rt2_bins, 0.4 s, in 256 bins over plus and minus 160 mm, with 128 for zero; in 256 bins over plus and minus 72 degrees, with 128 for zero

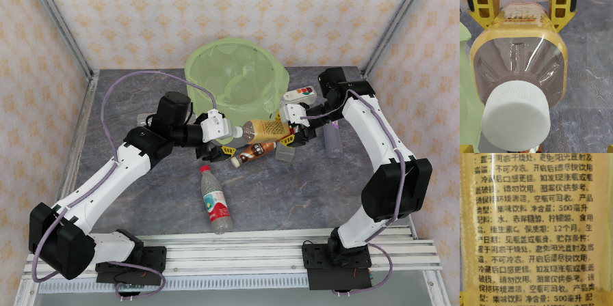R 310 -130 225, 2 76 -65, 96 17 23, 56. L 261 12 269, 23 -86 -46, -97 -14 -21, 62. Camera -151 37 947, 48 -3 -88, -2 -100 2

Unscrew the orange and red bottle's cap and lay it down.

0 128 128 128 128 128 128 213 128 128 127 128 128 128 84
